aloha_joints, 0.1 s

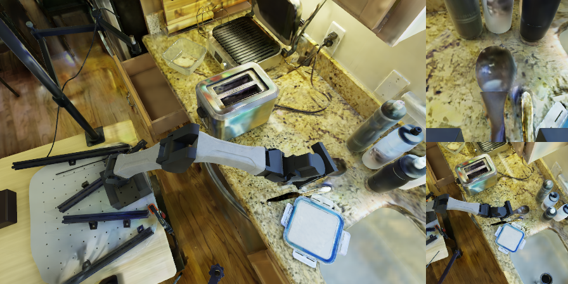R joints -33 145 124 -19 -17 -13, 558 -319 61, 78 -16 -61, -21 -98 -2, 20. Camera 156 -398 826, 22 40 -89, 88 -48 0
[-0.583, 2.523, 2.167, -0.339, -0.300, -0.222, 0.27]

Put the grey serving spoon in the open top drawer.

[-0.583, 2.511, 2.159, -0.339, -0.301, -0.224, 0.00]
